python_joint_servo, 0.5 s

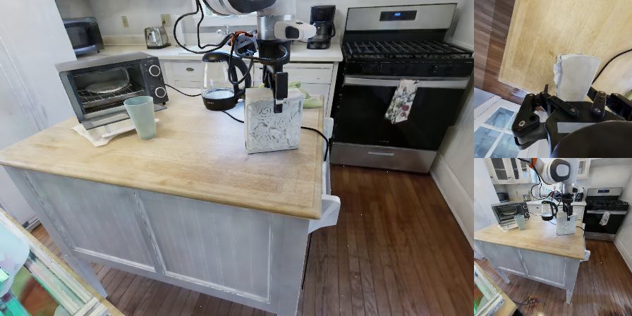R joints -8 32 -21 -92 13 122 17, 618 -295 135, 0 0 -100, 77 64 0, 88. Camera 25 -564 383, 70 47 -53, 53 -85 -5
arm.servo_j([-0.138, 0.565, -0.372, -1.614, 0.229, 2.130, 0.305])
arm.gripper.move(0.088)

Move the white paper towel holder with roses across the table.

arm.servo_j([-0.138, 0.559, -0.371, -1.622, 0.229, 2.131, 0.302])
arm.gripper.move(0.084)
